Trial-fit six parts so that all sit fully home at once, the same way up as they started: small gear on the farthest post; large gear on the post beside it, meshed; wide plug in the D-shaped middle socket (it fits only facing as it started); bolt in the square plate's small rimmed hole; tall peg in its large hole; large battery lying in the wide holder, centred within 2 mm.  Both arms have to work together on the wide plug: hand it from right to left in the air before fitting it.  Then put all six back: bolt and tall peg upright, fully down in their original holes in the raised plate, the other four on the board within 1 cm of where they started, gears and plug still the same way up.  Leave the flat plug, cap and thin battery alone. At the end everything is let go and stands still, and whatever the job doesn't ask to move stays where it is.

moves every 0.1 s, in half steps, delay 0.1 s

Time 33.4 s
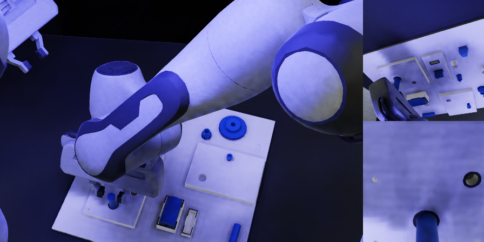C558 R460725351488591461596500471033e542598332 L428682398556570457560501580028e429584323

R550462515
R577488528497500503500
R586492532
R597490535496500501500
R602490536
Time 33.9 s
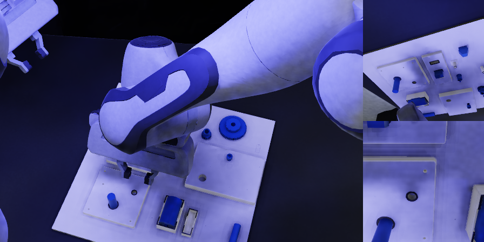C558 R477718357487590459595500470032e551590325 L428682398556570457560501580028e429584323

R605490539497500503500
R605490539497498503500
R604490537
R602492538497500500500
R594492535498500501495
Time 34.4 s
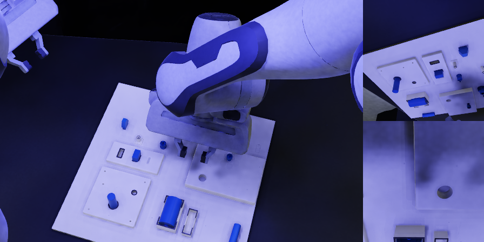C558 R504716368487589456596500471032e560586321 L428682398556570457560501580028e429584323

R586494532498498501495
R558494524
R537496515
R512498505
R506498500
